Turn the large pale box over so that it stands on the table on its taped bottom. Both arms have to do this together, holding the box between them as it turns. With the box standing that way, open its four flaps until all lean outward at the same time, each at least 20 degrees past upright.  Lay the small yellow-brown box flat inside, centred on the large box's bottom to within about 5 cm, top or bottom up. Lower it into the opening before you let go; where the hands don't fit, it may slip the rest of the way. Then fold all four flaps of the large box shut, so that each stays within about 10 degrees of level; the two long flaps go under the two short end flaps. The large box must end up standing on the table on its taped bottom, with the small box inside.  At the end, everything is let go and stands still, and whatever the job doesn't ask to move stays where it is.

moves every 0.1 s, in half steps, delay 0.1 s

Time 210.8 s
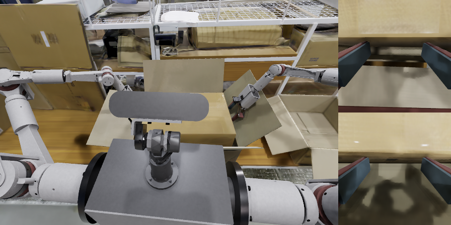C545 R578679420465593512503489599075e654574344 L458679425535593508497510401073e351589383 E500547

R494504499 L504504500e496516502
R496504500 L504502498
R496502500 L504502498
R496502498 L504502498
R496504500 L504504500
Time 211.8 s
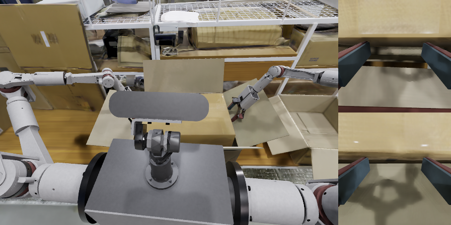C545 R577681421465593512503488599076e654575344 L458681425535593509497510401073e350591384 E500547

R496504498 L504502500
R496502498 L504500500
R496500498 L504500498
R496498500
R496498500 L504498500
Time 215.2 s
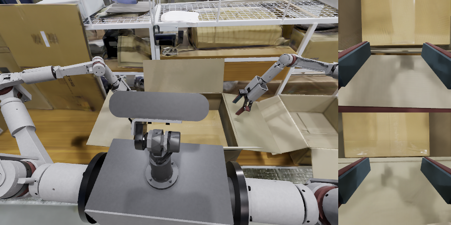C545 R582666419463592511505490599074e656571338 L453666424537593508496510401073e345590380 E500547

R504470502 L498472500
R504470502 L496472500
R504476502 L496476500
R502476500500498500463 L498476500500498500462
R500472500500498500463 L500474500500498500462
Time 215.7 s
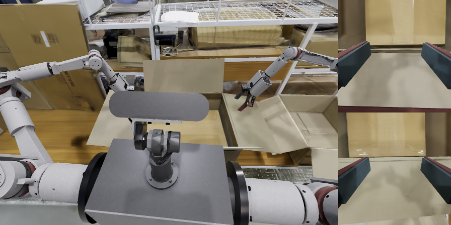C545 R583659419463592511505490599069e656568337 L452659424537593508496510401068e344589379 E500547

R500470502500500500473 L500470502500500498473
R500472502500500500492 L500470502500500498492
R500472500 L500472502
R500472500 L500472500
R500474502 L500474500
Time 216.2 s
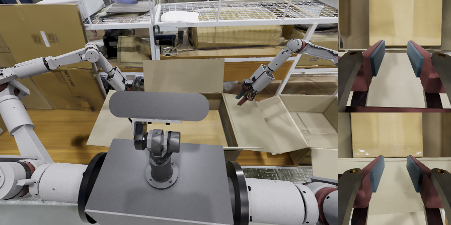C545 R583652419463592511504490599036e655566335 L452652424538592508498509400034e345586378 E500547

R498474502500500500465 L500474500502500500465
R500472500500500500465 L500472500500500500465
R500470500502500500477 L500472500500500500477
R500472500 L502472502
R500472500 L500470502
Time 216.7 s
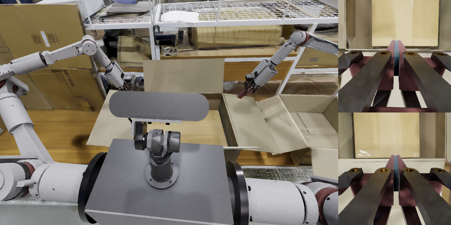C545 R583645419463592511504489599000e654564334 L452645424538592508498510400000e345583378 E500547

R500470502 L500470500
R498474502 L500474500
R498488500 L500488500
hold
hold
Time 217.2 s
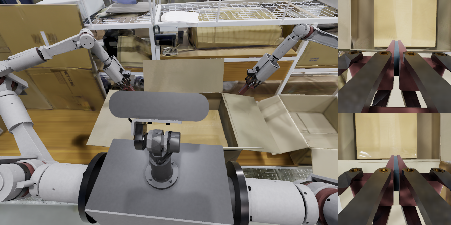C545 R583639420463592512504489599000e653562334 L452639424538592508498510401000e346581377 E500547

hold
L502500502e502500502
L507498507502504498500e502504504
L513496513501508494500e503512506
L518494518503512490500e501518508
L521494526505514487500e501524510
L524492534504516483500e501528512
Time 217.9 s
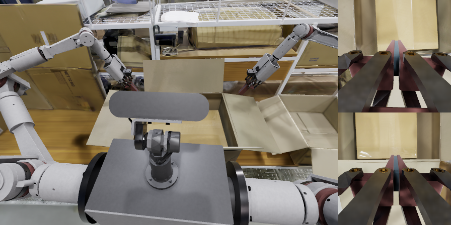C545 R583639420463592512504489599000e653562334 L455637428543590508491513401000e347583379 E500547

L524492538506516481500e501532512
L525490546508516479500e501538514
L523490552512518479500e502542516
L520490558514518476500e501544514
L517490565515516474500e501548514
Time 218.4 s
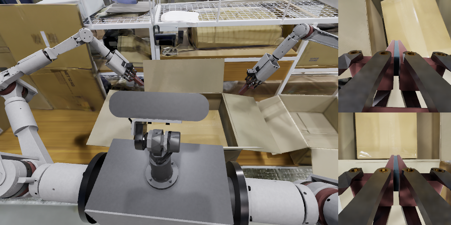C545 R583639420463592512504489599000e653562334 L461634440560579507477525406000e347592382 E500547

L509494571518514476500e501552512
L501498574520512476500e501552510
L496500579522510476500e501554508
L486506582524508477500e501554506
L478510585524504479500e500554504
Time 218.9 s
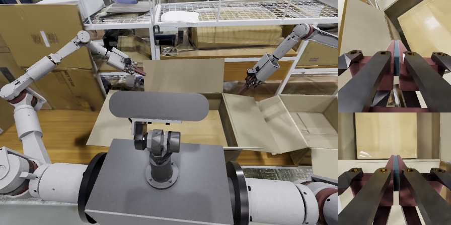C545 R583639420463592512504489599000e653562334 L462632460578562512473550417000e347606384 E500547

L470516583524500481500e500554502
L464522582524498483500e500552500
L458530581523496486500e500552500
L454532577523494488500e500550498
L449536572521494492500e500546496
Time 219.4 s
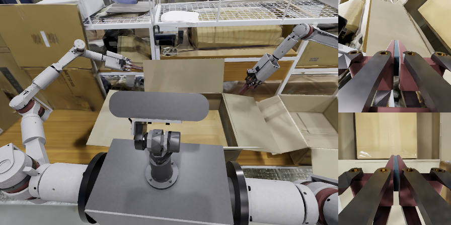C545 R583639420463592512504489599000e653562334 L453637482586544525482572433000e347619385 E500547

L446540564519492494500e499542494
L449540555518490494500e497538492
L453538547516492496500e497534494
L458534538512494499500e502528496
L465530532510494499500e502522496
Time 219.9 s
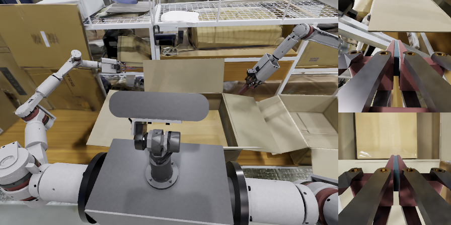C545 R583639420463592512504489599000e653562334 L440646497586535538490584446000e346629383 E500547

L474522523508494499500e500516496
L485514512e500510498
L494506505e502504500
hold
hold
